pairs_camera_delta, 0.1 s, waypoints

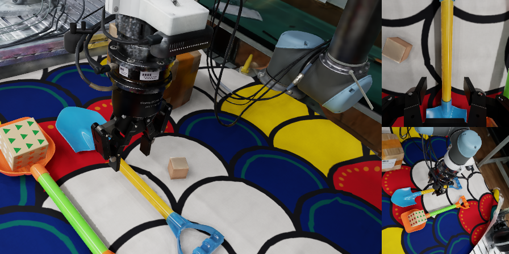R -106 52 555, -20 76 62, -68 34 -65, 61. Camera 455, 21 -76 -61

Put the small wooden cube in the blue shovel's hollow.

position x=-1 y=-2 z=-3 rotation rx=-0.3 ry=-0.5 rz=+0.3 grip=+1
